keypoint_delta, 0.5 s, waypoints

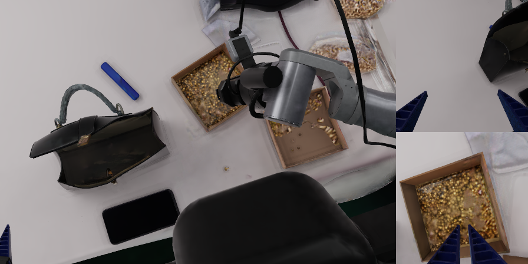R 74 1041 269, -32 90 29, 91 20 37, 14. L -401 898 -29, 8 59 81, 100 -2 -9, 103. Camera 1096, 0 99 16, 100 0 0

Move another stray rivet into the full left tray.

R499477501503499502495498499
